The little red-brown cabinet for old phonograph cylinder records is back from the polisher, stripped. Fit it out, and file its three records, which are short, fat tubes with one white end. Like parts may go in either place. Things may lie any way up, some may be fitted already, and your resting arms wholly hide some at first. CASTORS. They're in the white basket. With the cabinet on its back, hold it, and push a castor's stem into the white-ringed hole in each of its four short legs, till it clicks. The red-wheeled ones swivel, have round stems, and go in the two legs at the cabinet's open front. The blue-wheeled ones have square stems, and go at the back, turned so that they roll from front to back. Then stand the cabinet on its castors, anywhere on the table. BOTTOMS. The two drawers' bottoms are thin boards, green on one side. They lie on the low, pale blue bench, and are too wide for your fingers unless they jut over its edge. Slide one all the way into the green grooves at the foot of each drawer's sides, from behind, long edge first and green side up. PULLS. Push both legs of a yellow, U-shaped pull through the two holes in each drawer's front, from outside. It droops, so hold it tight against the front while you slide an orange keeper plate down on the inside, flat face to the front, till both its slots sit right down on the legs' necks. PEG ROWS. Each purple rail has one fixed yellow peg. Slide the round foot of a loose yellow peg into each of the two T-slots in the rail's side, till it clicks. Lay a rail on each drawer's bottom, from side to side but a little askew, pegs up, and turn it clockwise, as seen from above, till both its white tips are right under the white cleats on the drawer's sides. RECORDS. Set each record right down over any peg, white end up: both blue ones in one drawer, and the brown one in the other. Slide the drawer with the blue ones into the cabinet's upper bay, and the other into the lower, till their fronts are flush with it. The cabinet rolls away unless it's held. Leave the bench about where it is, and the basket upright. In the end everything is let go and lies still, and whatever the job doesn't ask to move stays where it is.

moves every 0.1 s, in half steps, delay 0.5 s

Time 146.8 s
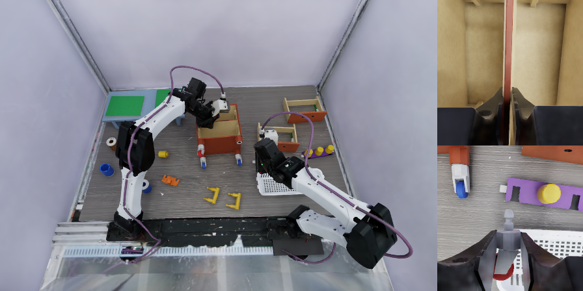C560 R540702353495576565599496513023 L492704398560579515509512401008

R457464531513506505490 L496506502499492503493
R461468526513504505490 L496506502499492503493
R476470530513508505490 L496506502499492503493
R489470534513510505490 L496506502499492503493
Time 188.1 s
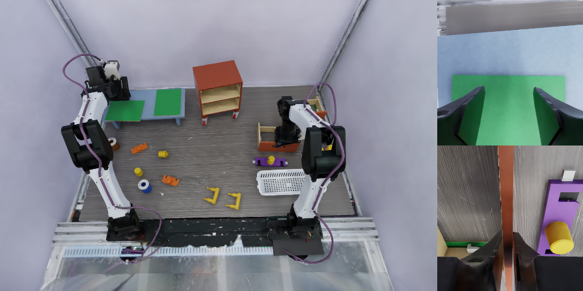C560 R563716378514599500500500400008 L387693436498563578600507497055

L501514502
L501512502
L501510502
L501504502
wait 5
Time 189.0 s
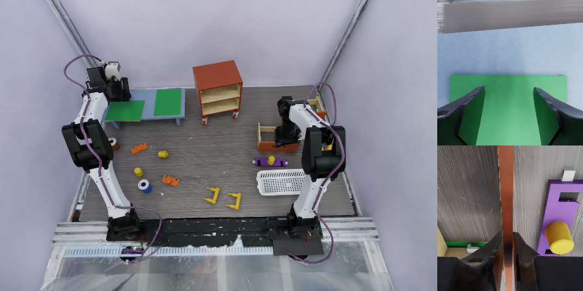C560 R563716378514599500500500400008 L387694436498564577600507497055

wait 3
L503508516496500500500
L503518531489502500500
L504528542483502501500
L506546537474502501500
L510554517472502502500
L512552503474502501500
L511550486478502501500
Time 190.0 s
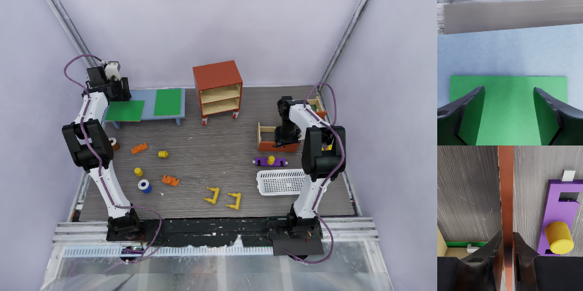C560 R563716378514599500500500400008 L386694438498563578600507497055

L506542484486502502500
L505538487490500502500
L504540489493500503500
L504538489493500503500
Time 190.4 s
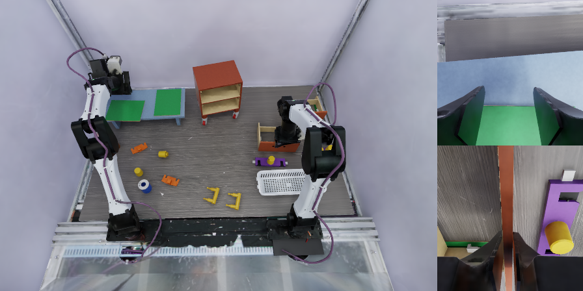C560 R563716378514599500500500400008 L385698447498567575600507496055

L505530491493500503500
L504518494
L505516496
L502516486
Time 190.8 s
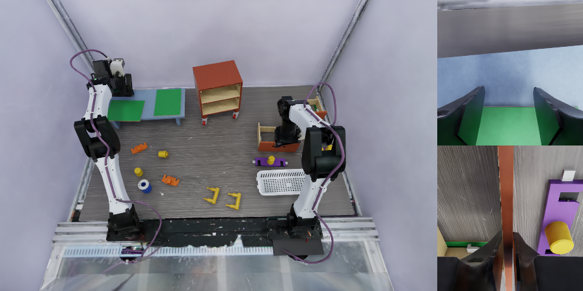C560 R563716378514599500500500400008 L386702447499570571600506495055

L500516476
L502516466
L502506460
L502508460494500501500
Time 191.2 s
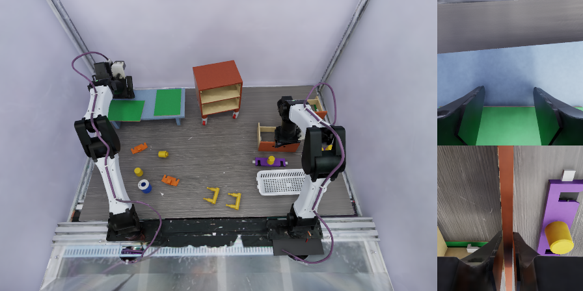C560 R563716378514599500500500400008 L386704446499571570600506496055

L503508457491500500500
L504508456491500500500
L505508454489500500500
L506510449488500499500
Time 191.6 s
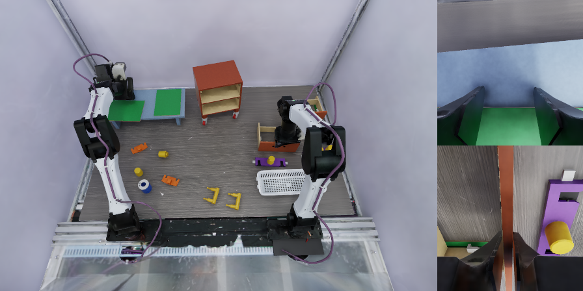C560 R563716378514599500500500400008 L386705445498570571600507495055

L504510450488500499500
L504510450488500499500
L503510453488500499500
L501512458488500499500
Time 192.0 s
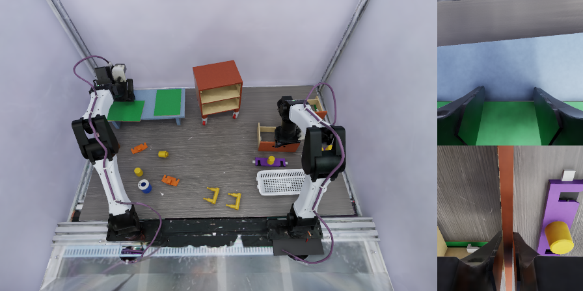C560 R563716378514599500500500400008 L387705443498569572600508495055

L501512462487500499500
L500512465487500499500
L500514465487500499500
L500514465487500499500
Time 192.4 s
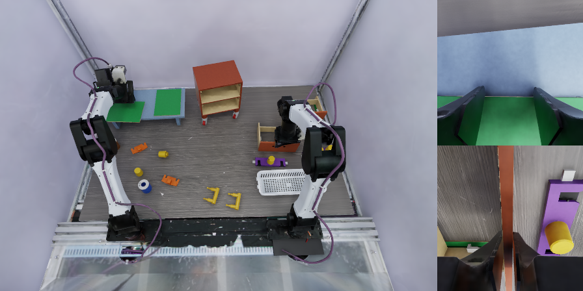C560 R563716378514599500500500400008 L387705441498569573600508495055

L500512465487500499500
L499514470488500499500
L497514479490498498500
L496514486493498499500
L496514491495498498500
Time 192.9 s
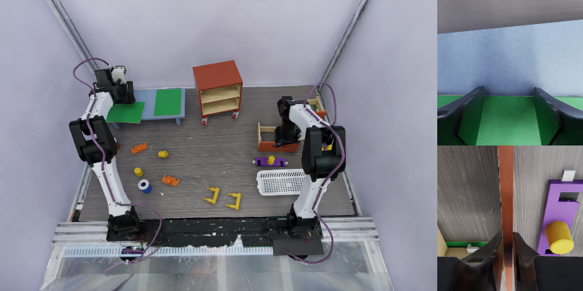C560 R563716378514599500500500400008 L387705440498569573600508495055

L495512494
L495512494
L495512494
L495512494
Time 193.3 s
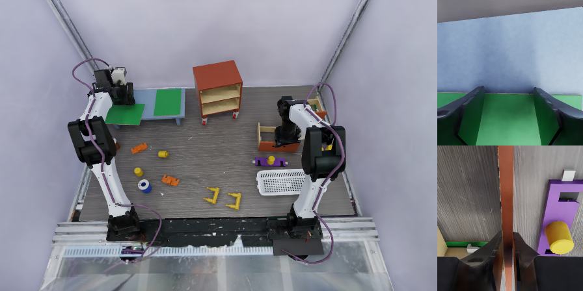C560 R563716378514599500500500400008 L388705437498570571599508494055

L496512495
L498512495
L498512495
L498510495
L498510495
L498510495
L498510495
L498510496
L498510495
L498510496
L498510496
L498510496
L502500499
L503492503
L505482502
L506474504497500499500
L505450515503502503500
L503426527511504506500
L502414523524512520500
L501404522539520533500
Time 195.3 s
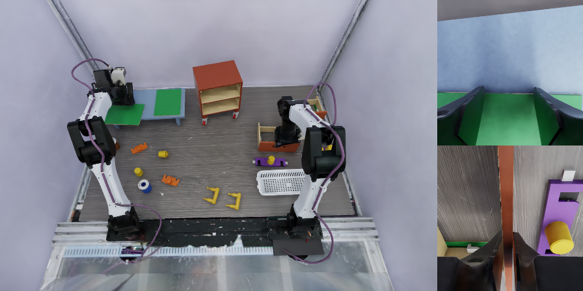C560 R563716378514599500500500400008 L388705437499571570600507494055

L499392513549526546500
L498382505555530554500
L499382503558534560500
L500380504561536562500
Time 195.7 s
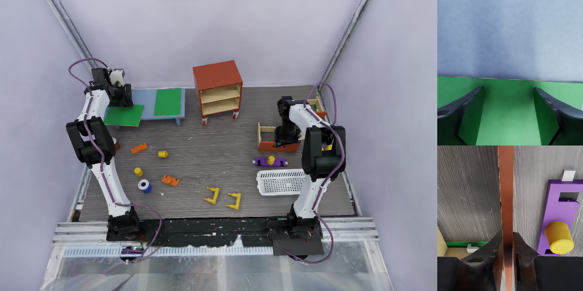C560 R563716378514599500500500400008 L386705432498578563600506495055

L501380502560536565500
L502378499558536566500
L504378500558538566500
L504378500560538565500
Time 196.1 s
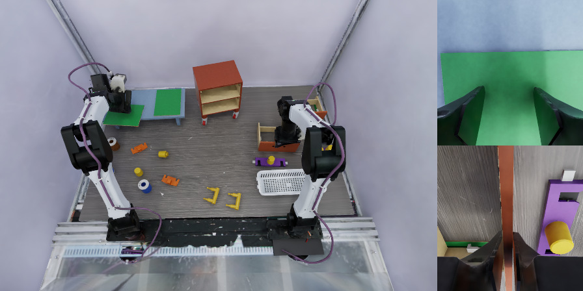C560 R563716378514599500500500400008 L386704423494575566597519487055

L506366508564538563500
L503350540567530551500
L500338568567522538500
L501338585564516526500
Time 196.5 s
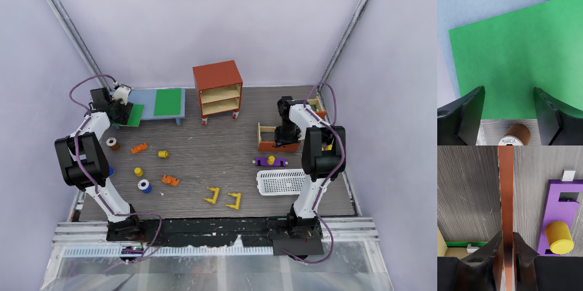C560 R563716378514599500500500400008 L386703412488567573588542476055

L504352577557514520500
L506360572553512515500
L507362569553510515500
L509366568551510512500
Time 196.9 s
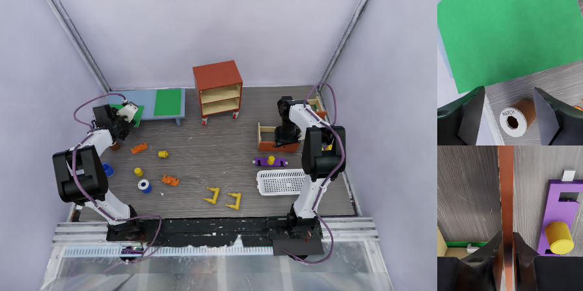C560 R563716378514599500500500400008 L387706400486564576574558465055

L509374544552516523500
L509394516551522534500
L510422484544526544500
L511458462535528548500
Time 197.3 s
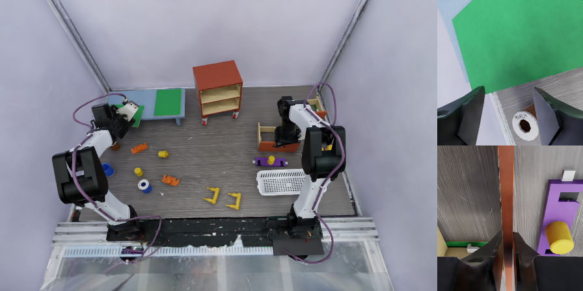C560 R563716378514599500500500400008 L386703402485560579570563466055

L510470460531528550500
L502464462534528551500
L498456461537526553500
L497460475540526554500
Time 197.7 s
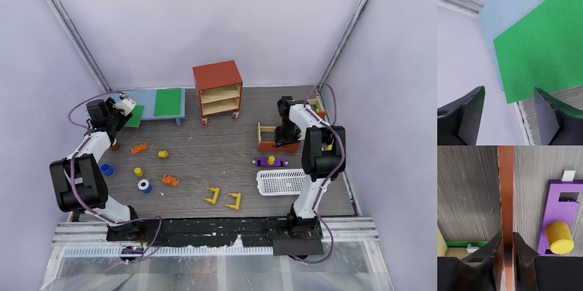C560 R563716378514599500500500400008 L387689404485544589561575473055

L501470488543526555500
L502490505543526555500
L503504512543524555500
L503522512537522552500
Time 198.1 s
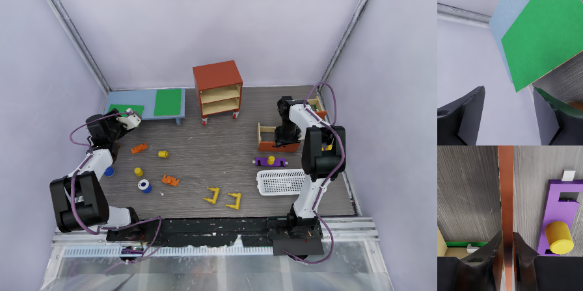C560 R563716378514599500500500400008 L389689394490533594540587473055

L502528504532520547500
L501522502527516536500
L500520504520510526500
L505512511516506517500
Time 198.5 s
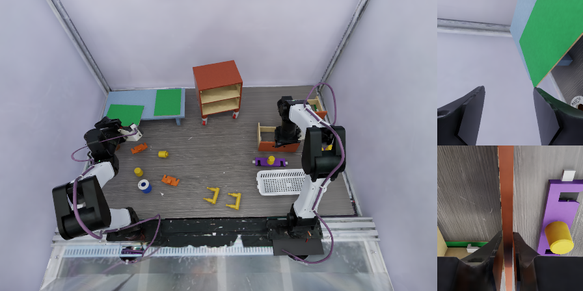C560 R563716378514599500500500400008 L389689391496519598516597482055

L507510515511504510500
L506506519510502507500
L505504526508502503500
L503496536510500502500
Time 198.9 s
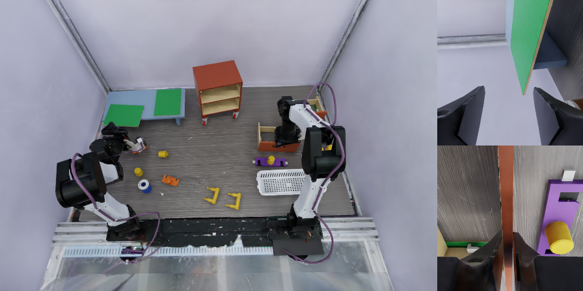C560 R563716378514599500500500400008 L389701392502514599498599486055

L504492542510500502500
L503492545510498502500
L501494541510498502500
L501500537507496501500
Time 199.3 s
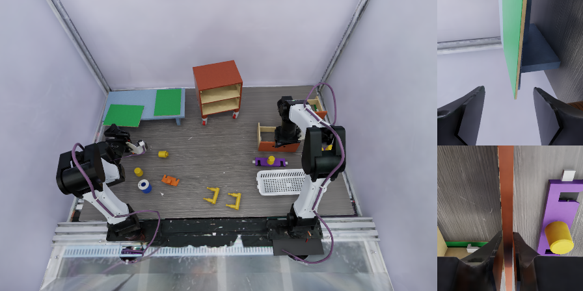C560 R563716378514599500500500400008 L389706393503515599494599486055

L500502524507496501500
L501500522506498499500
L500500520506498499500
L500498524507498501500
